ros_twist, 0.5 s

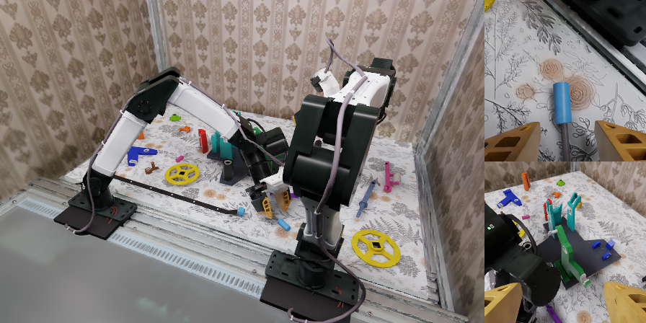R 267 -202 274, 41 79 -45, 89 -46 0, 63. L 146 -177 38, -44 -58 -69, -79 61 -1, 41. Camera -405 -304 598, 76 31 -58, 38 -92 0

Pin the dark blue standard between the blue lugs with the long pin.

right_twist: {linear: {x: 0.000, y: 0.000, z: 0.000}, angular: {x: 0.00, y: 0.00, z: 0.00}}
right_gripper: {position: 0.064}
left_twist: {linear: {x: -0.009, y: -0.015, z: -0.017}, angular: {x: 0.00, y: 0.00, z: 0.00}}
left_gripper: {position: 0.040}
